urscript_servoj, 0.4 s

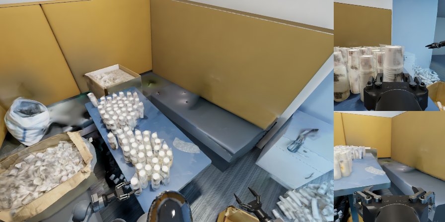R joints -94 71 101 117 29 -27 -76, 300 -439 434, 88 40 -26, 42 -91 2, 103. L joints 126 -52 -78 -129 -52 -4 58, 265 210 420, 57 -81 -14, -82 -57 0, 52. Camera -59 21 1431, 70 4 -71, 9 -100 4
servoj([-1.6447, 1.2331, 1.7590, 2.0454, 0.4994, -0.4745, -1.3184]) # right
rq_move(0) # right
servoj([2.2060, -0.9146, -1.3650, -2.2520, -0.8989, -0.0756, 1.0202]) # left
rq_move(127) # left

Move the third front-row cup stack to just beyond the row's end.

servoj([2.2269, -0.9750, -1.2516, -2.3708, -0.7901, -0.0872, 0.9307]) # left
rq_move(177) # left
